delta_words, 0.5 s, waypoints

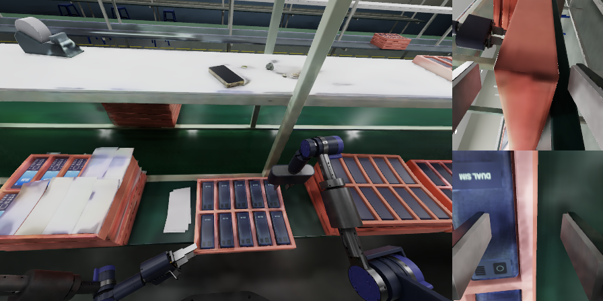R 288 667 391, 6 99 13, 100 -6 3, 47. L -80 732 149, 89 -4 46, 8 100 -6, 57. Camera 754, 4 74 67, 100 -5 0

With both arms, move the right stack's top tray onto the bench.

R up 15 away 1 open 9 L left 20 up 1 near 10 tipaway 0 open 2
